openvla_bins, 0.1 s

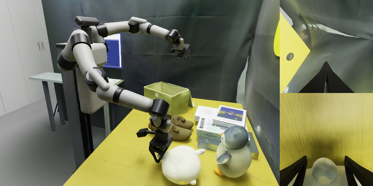R 88 274 760, -1 93 36, 48 -31 82, 57. L 351 -262 1258, 65 28 70, 38 -92 2, 0. Base. Camera 567, 0 -94 -34

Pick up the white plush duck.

130 126 131 129 127 126 44 128 128 128 128 128 128 0 128 128 128
